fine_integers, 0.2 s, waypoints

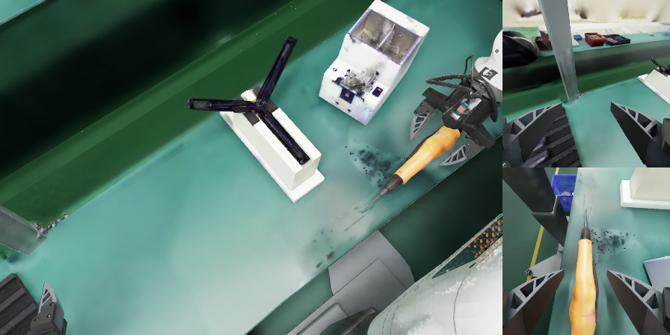R 198 -306 54, -4 46 -89, 100 7 0, 68. L 359 409 220, 75 -33 -57, -37 -93 4, 90. Camera 107 203 860, 31 -24 -92, -61 -79 0
19832,-30553,5427,-18751,-20165,-4557,6828,35888,40927,21994,25719,-4656,13247,8980

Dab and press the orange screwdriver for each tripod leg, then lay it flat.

19959,-30352,4496,-18800,-20135,-4514,6764,35888,40927,21994,25719,-4656,13247,8980
